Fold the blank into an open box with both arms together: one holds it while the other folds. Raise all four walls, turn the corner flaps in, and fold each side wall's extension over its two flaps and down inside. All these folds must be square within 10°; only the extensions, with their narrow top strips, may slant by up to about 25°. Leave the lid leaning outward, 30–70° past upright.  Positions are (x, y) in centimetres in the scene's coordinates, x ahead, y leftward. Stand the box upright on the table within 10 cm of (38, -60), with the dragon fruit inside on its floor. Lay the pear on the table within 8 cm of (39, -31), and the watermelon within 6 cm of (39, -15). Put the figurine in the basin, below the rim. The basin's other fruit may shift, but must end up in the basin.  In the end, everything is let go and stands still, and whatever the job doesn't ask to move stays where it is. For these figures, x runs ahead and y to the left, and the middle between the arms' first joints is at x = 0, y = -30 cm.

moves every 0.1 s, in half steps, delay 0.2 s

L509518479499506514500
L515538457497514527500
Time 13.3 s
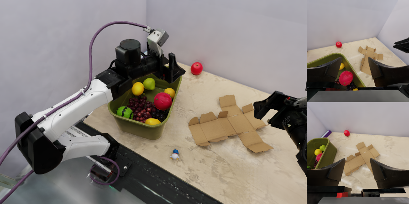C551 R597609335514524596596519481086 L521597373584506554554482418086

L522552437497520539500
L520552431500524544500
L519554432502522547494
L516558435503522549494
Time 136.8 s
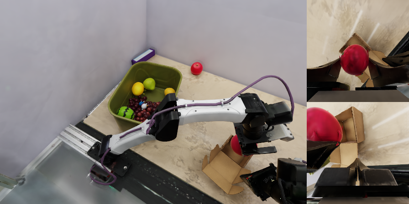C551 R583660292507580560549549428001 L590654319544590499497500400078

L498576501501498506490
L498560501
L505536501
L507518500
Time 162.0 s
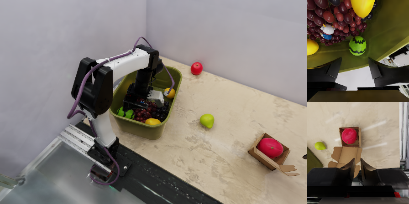C551 R632638300516588544565525428021 L471648364477596483485479403085

L496498493
L498500497
hold
hold
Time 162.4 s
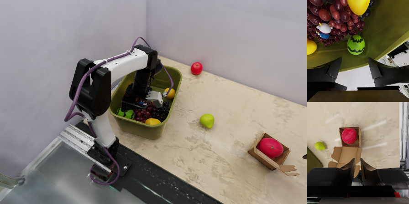C551 R632638300516588544565525428021 L470647363476596482484478404085

hold
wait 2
L495528496
L492550493
L491564492
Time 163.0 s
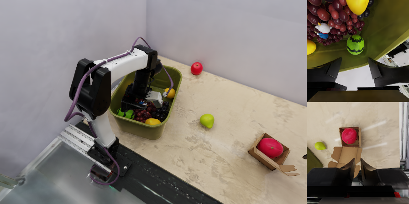C551 R632638300516588544565525428021 L470647363476595482484477404085

L498558504504498495500
L508536514509500492500
L507530517509500492500
L507528512509500492500
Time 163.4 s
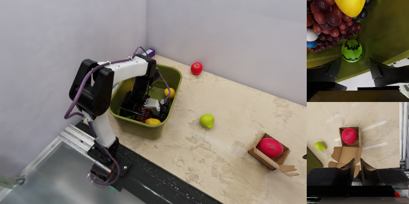C551 R632638300516588544565525428021 L467656359473594477486473405085

L502530508509500495500
L503522510507500496500
L506516510509500495500
L506516510508500493500
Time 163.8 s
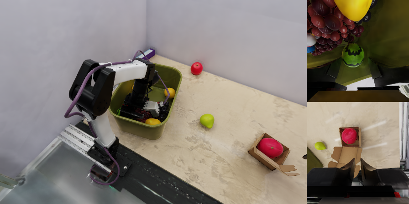C551 R632638300516588544565525428021 L466660359474594478485473405085

L502520508506500494500
L501520506507500496500
L501518506507502496500
L500512504505502497500
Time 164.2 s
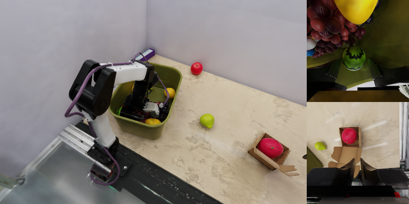C551 R632638300516588544565525428021 L466663359475594479485475404085

L502506503
hold
hold
L502500503503500498491
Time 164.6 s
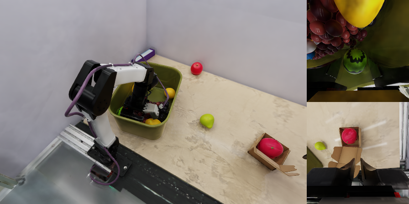C551 R632638300516588544565525428021 L466664359475595479485475404085

L502500503503500498491
L502500503503500498482
L503498505503500498482
L503500505503500498482
L502500503502500499482
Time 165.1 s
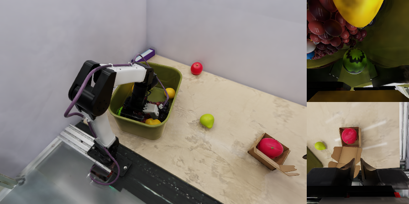C551 R632638300516588544565525428021 L466664359476595480485476404069

L502500503502500499491
L501500502500500500491
L501500502500500500491
hold
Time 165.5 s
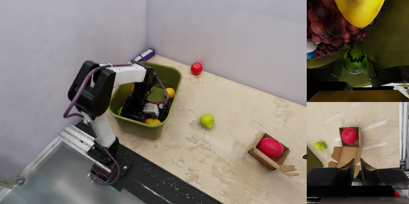C551 R632638300516588544565525428021 L466664359476595480485476404069

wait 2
L516464528506506490490
L532428551511510480490
L556398562519512473490
L568384551520512470490
L583390520515512473490
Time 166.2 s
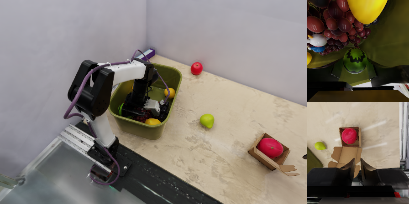C551 R632638300516588544565525428021 L469659365480597486482483403069

L596396498511512475490
L608400487511510475490
L610404483511504475490
L609410486509500476490
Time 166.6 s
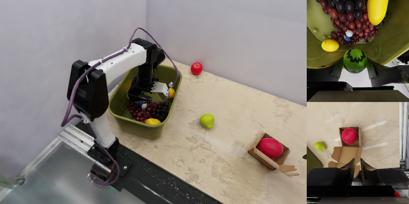C551 R632638300516588544565525428021 L482641373494600502473500404069

L613420488508498477490
L609446489502496480490
L604468484501494481490
L597486484498494485490
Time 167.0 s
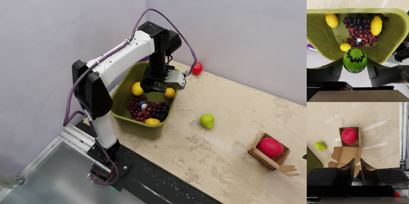C551 R632638300516588544565525428021 L499625373508599512468514406069

L598494483497494483490
L605496486499496482490
L610498488498496480490
L587500492499494482490
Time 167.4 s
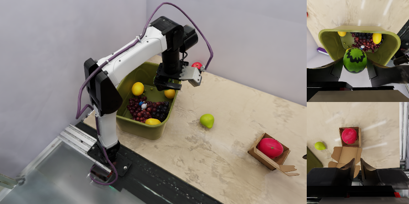C551 R632638300516588544565525428021 L514622372515598514469519407069

L591502494500494479490
L596504494500494479490
L612500494502496476490
L620520492500498479490
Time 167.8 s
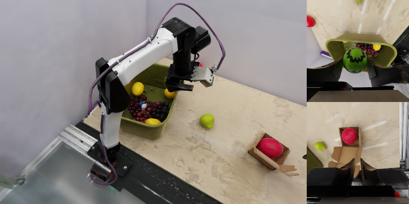C551 R632638300516588544565525428021 L522622371519597515470520407069

L612540491497498486490
L600548494494496490490
L589562498493496492490
L578572499492496493490
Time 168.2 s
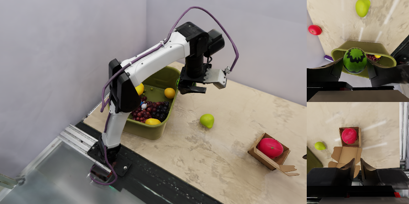C551 R632638300516588544565525428021 L535625370523596515470522407069

L569574500493496495490
L551588501489496501490
L537600504486498508490
L525606507485498513490
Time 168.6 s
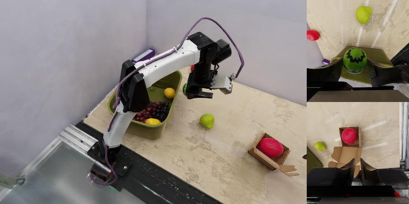C551 R632638300516588544565525428021 L543635371521597513470519406069

L515606510485498513490
L507606512485498513490
L498606517486498515490
L502576515489498509490
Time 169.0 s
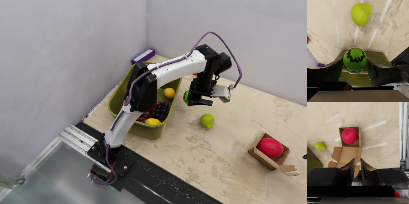C551 R632638300516588544565525428021 L544648371512599507469511406069

L499578514491500508490
L495578512490500506490
L493580511490502506490
L495578512491500505490
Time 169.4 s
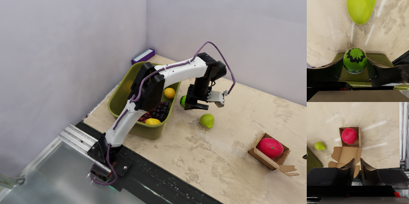C551 R632638300516588544565525428021 L542659374505600503470504405069

L500562507493500504490
L505552504
L506546503
L504546502496502500490
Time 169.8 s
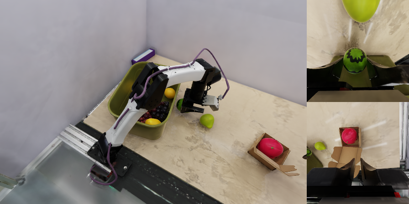C551 R632638300516588544565525428021 L539668376500600500470500405069

L504538502
L506534503
L504536502
L500538500494500501490
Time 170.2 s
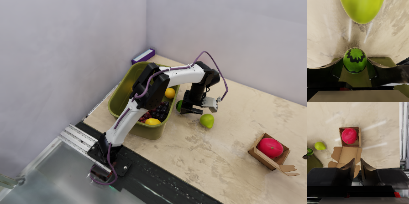C551 R632638300516588544565525428021 L539671376500600500469500405069

L500542500494500501490
L500540500494500501490
L502536499
L503530498
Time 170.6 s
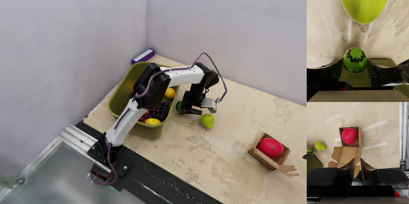C551 R632638300516588544565525428021 L539673377500600500469499405069

L505524497496500500517
L504522495496500500517
L504522495496500500515
L504522495
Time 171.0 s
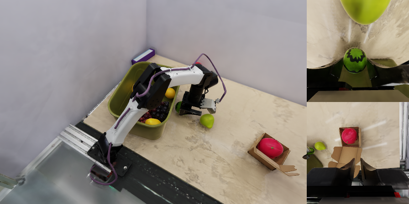C551 R632638300516588544565525428021 L539675377499600499469499405077

L502520496
L502516496
L501508497
hold
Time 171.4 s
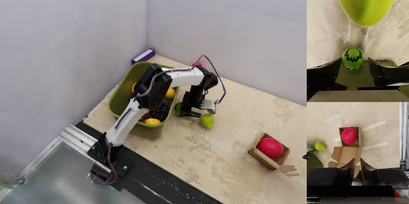C551 R632638300516588544565525428021 L539677377499600498469498405085

hold
hold
hold
hold
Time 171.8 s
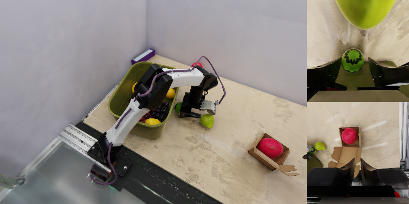C551 R632638300516588544565525428021 L539678377499600497469497405085

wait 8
L507468505505500493500
L514440508508500486500
L521412509513500479500
L527386507516502472500
L534370499519504468500
L535370489518506471500
L537382472516510475500
L539392459513514479500
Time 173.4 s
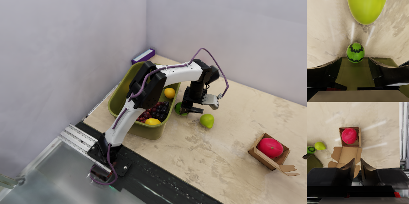C551 R632638300516588544565525428021 L541666378509600503469506405085

L534418462509512483500
L525438474506508487500
L515456489506504490500
L510466494505502493500
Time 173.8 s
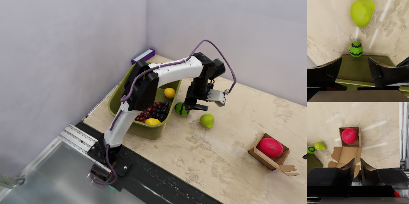C551 R632638300516588544565525428021 L545655374516598507465512407085

L511466496505502493500
L511468499505500493500
L511472499505500493500
L507484496
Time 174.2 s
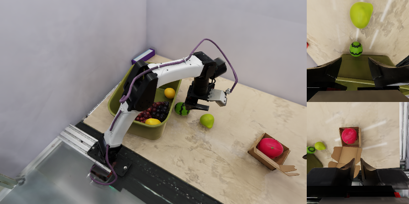C551 R632638300516588544565525428021 L545653373517598507465513407085

L502496496
L502504499
L501508502
L499508503
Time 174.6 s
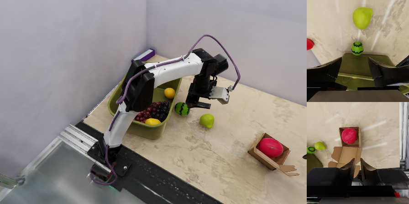C551 R632638300516588544565525428021 L546649373521597509464516408085

L499508503
L499508503
L499508503
L499508503
L501508502
L500508500
L500508500
L500508500
L500508500
L500508500
L500508500
L497508499
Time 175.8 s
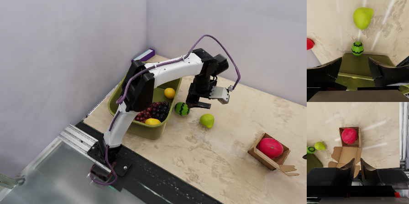C551 R632638300516588544565525428021 L547649373521597510465517408085

L497506499
L497506499
hold
hold
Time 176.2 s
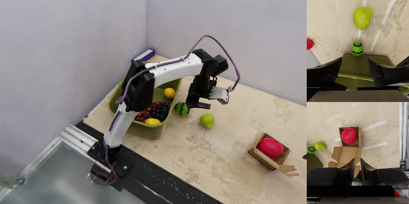C551 R632638300516588544565525428021 L546650373521597510465516408085

done
